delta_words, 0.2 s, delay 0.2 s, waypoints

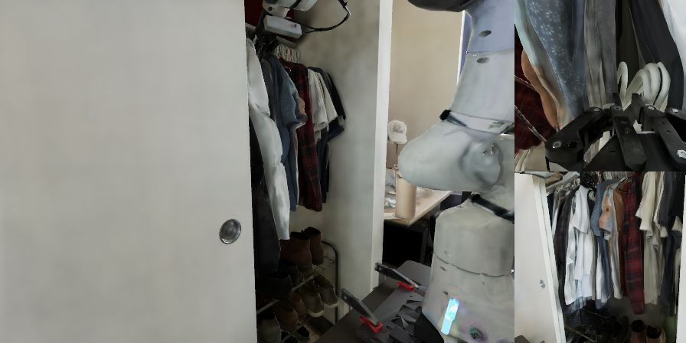R 12 -354 887, -37 58 73, -89 -1 -45, 17. Camera 403, 0 12 99, 100 3 0

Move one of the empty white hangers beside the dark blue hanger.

R left 6 down 12 away 15 tipaway 2 open 1
